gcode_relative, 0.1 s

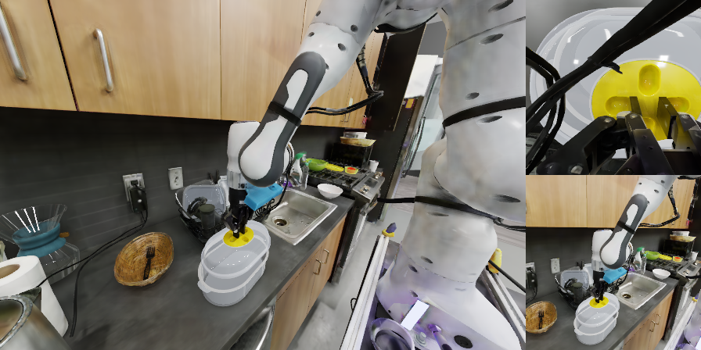R 443 134 290, 2 0 -100, -9 100 0, 24. Camera 108 444 640, 60 -74 -31, -76 -65 7

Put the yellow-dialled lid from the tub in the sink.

G91 G1 X-3.0 Y-28.0 Z-1.8 A-0.3 B0.2 C0.8 S0.0
